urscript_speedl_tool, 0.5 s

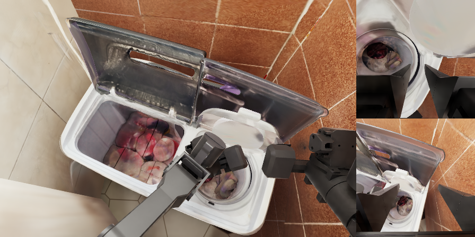R 255 420 140, 5 63 77, 100 0 -7, 86. L 142 637 154, 63 72 31, 73 -68 10, 28. Camera 708, 0 90 43, 100 0 0

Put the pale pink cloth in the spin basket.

speedl(in_tool([0.000, 0.000, 0.000, 0.00, 0.00, 0.00]), a=5) # right
rq_move(0) # right
speedl(in_tool([0.053, -0.052, -0.222, 0.13, 0.03, 0.45]), a=5) # left
rq_move(119) # left
